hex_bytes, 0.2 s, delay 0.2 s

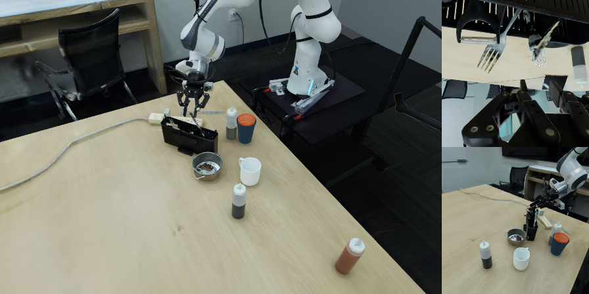R -123 764 961, -14 53 -84, 98 -4 -19, 38. Camera 964, 0 70 71, 100 0 0

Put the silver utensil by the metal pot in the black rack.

7FA7FD72980480F80390C
